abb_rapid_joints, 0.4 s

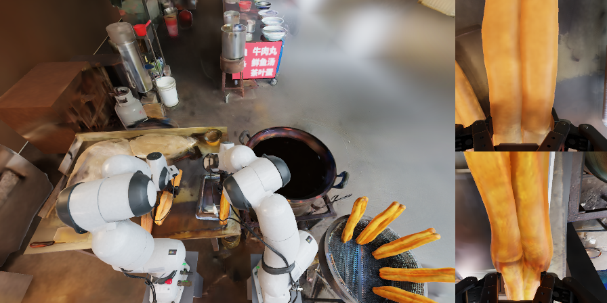R joints 42 29 -16 -118 23 117 11, 391 -6 66, -48 0 -88, -3 -100 1, 47. L joints 2 -2 9 -157 5 149 13, 360 330 107, -10 2 -100, -11 -99 -1, 71. Camera -120 -38 1156, 62 2 -78, 4 -100 0
T_ROB_R: MoveAbsJ [41.6,29.5,-16.4,-118.3,23.4,117.2,10.7], vmax, fine, tool0;
T_ROB_R: g_MoveTo 46.8;
T_ROB_L: MoveAbsJ [2.2,-1.9,9.4,-157.1,5.2,149.3,13.1], vmax, fine, tool0;
T_ROB_L: g_MoveTo 70.6;

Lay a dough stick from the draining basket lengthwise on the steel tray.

T_ROB_R: MoveAbsJ [41.4,30.0,-16.5,-117.1,23.2,117.8,9.9], vmax, fine, tool0;
T_ROB_R: g_MoveTo 46.9;
T_ROB_L: g_MoveTo 70.3;
